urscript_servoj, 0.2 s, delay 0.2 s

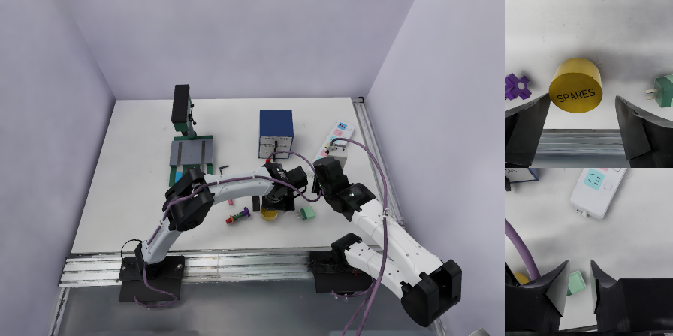R joints 27 48 36 -37 25 27, 229 -252 146, 74 -11 -66, -16 -99 -1, 27. L joints -67 126 100 -58 -14 -65, 181 -90 48, 26 -1 -97, -2 -100 1, 85. Camera -184 -2 954, 51 -2 -86, -3 -100 1
servoj([0.4785, 0.8337, 0.6361, -0.6432, 0.4449, 0.4660]) # right
rq_move(177) # right
servoj([-1.1630, 2.1954, 1.7435, -1.0071, -0.2370, -1.1305]) # left
rq_move(4) # left

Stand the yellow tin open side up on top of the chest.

rq_move(178) # right
servoj([-1.1431, 2.2156, 1.6955, -0.9489, -0.2391, -1.1292]) # left
rq_move(1) # left
